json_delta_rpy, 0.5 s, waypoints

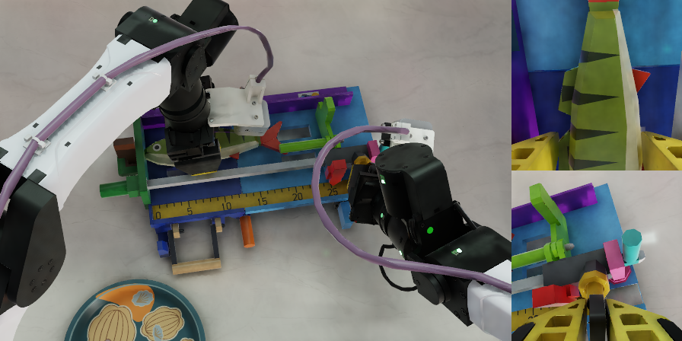R 327 -185 110, 72 11 -68, -4 -98 -20, 11. L 393 33 74, 1 -17 -99, -100 -10 1, 53. Camera 3 2 859, 40 -5 -91, -3 -100 4

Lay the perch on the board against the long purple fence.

{"right": {"position": {"x": -0.1, "y": 0.2, "z": -0.1}, "rotation": {"roll": 0.1, "pitch": 0.1, "yaw": 0.1}, "grip": 0.09}, "left": {"position": {"x": 1.9, "y": 0.3, "z": -2.3}, "rotation": {"roll": 0.4, "pitch": -0.6, "yaw": 0.0}, "grip": 0.73}}
